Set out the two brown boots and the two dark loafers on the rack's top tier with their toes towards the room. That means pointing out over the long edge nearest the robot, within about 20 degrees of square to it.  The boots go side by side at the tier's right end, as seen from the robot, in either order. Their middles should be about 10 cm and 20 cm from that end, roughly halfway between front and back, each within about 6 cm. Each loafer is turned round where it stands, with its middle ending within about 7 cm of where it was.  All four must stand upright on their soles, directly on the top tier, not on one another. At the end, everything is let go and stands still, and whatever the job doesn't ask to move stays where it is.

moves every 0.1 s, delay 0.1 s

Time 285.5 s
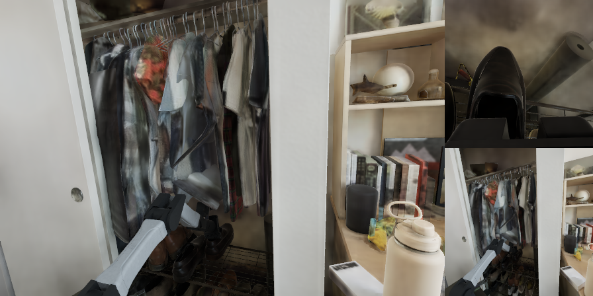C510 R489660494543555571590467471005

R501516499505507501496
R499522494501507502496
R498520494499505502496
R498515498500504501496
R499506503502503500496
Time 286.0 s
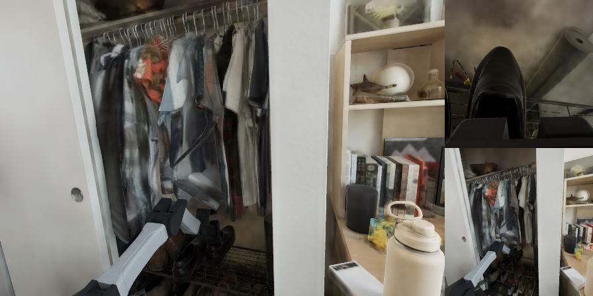C510 R489667493546554571589469466005

R501500507503503499496
R501497509503502499496
R500500507502502499496
R499503505
R499504503
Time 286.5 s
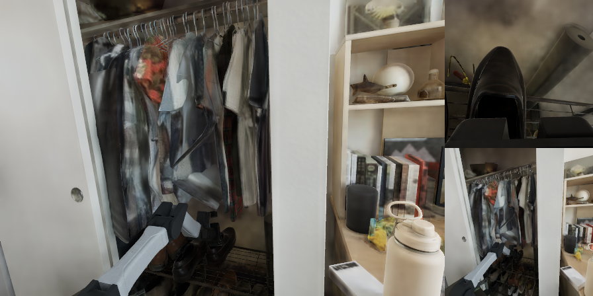C510 R490670494547553571588469465005

R499502502
R498500502
R498500501
R498500501
R498500501
R498500501
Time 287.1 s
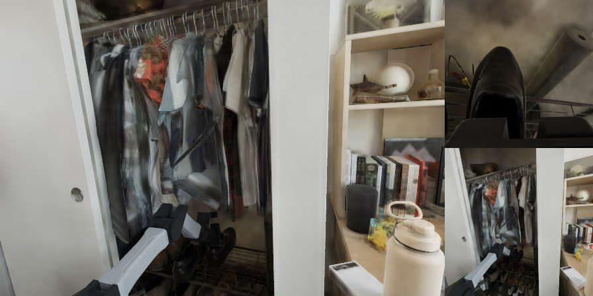C510 R490671495547552571588469464005

hold
hold
R502500499500500500523
R505500498500499500523
R506490502501499499519
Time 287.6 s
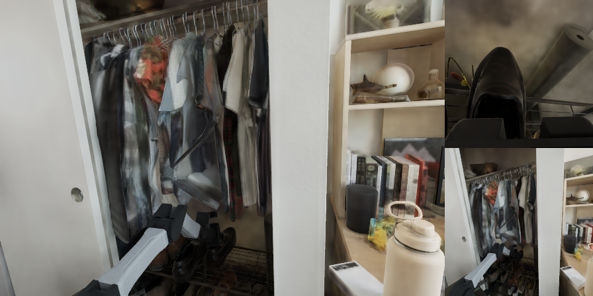C510 R490668497549549572587469462029

R504489499499499500500
R506471504502499499500
R508450511505499498500
R507436513506499498500
R504430513506499498500
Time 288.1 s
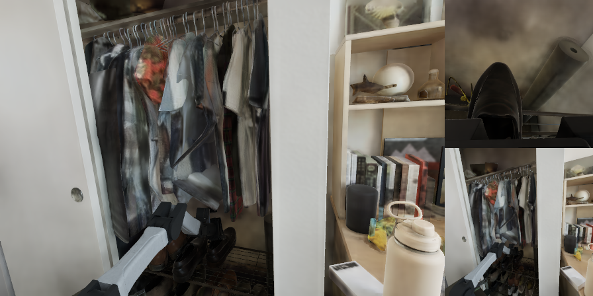C510 R491659501550544575587470460027

R500453504502499499500
R496483494496499500500
R492509485491499502500
R489524481489499503500
R489523480489499503500
